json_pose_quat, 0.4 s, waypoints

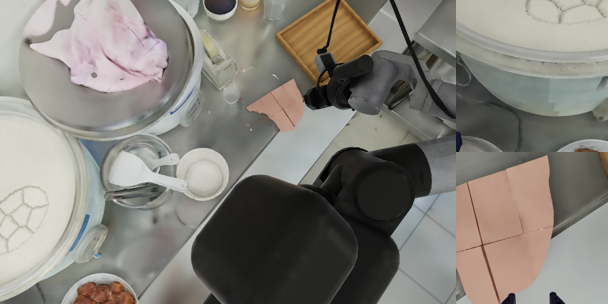R 160 -449 97, 38 -5 -92, -56 -80 -19, 24. L 346 404 300, 76 -33 -57, -41 -91 -2, 103. Camera 117 -4 1072, 14 -19 -97, -80 -60 0
{"right": {"position": [0.160, -0.449, 0.097], "rotation": [0.036, -0.930, 0.311, -0.194], "gripper": 0.024}, "left": {"position": [0.346, 0.404, 0.300], "rotation": [0.091, 0.864, -0.190, 0.457], "gripper": 0.103}}

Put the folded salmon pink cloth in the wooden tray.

{"right": {"position": [0.201, -0.479, 0.059], "rotation": [-0.036, -0.953, 0.248, -0.172], "gripper": 0.026}}
